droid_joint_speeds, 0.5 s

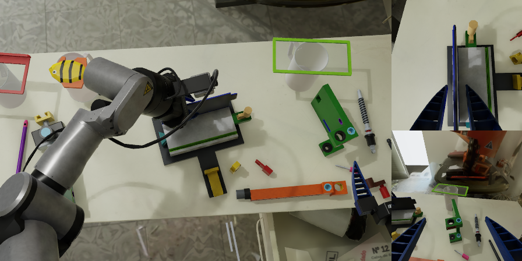R joints 28 -8 -32 -131 97 -50 33, 339 -325 238, 93 24 -26, 25 -97 -1, 102. L joints -55 29 -36 -61 -112 -68 -41, 496 49 90, 15 -47 -87, -96 -29 -1, 30. Camera 138 31 1125, 28 1 -96, 2 -100 0

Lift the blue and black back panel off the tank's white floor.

[0.00, 0.00, 0.00, 0.00, 0.00, 0.00, 0.00, 0.00, -0.01, -0.01, 0.00, 0.03, 0.01, 0.00, 0.02, 1.00]
